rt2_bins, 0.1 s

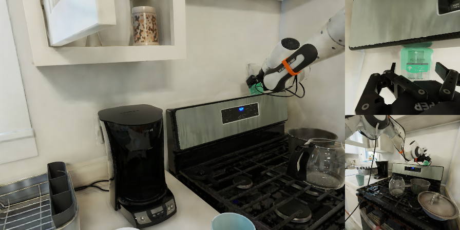R 852 -311 324, 74 -38 -55, 40 91 -9, 88. Camera 54 667 468, 84 -48 -24, -50 -86 -4

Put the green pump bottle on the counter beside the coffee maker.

0 130 127 127 128 128 128 0
